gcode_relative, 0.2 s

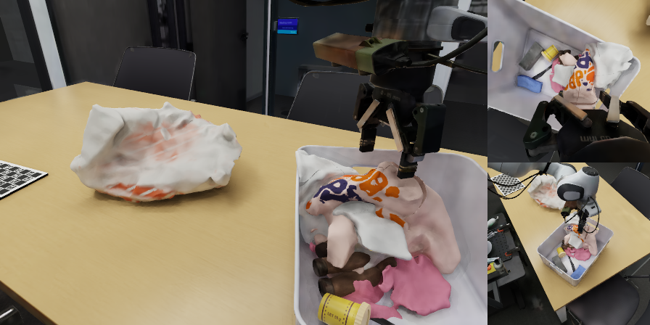R 620 -235 184, -4 -2 -100, 64 77 -4, 83. Camera 155 -322 409, 72 52 -46, 59 -81 -1

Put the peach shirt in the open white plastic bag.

G91 G1 X-0.1 Y0.0 Z-9.1 A-0.1 B0.1 C0.0 S83.2
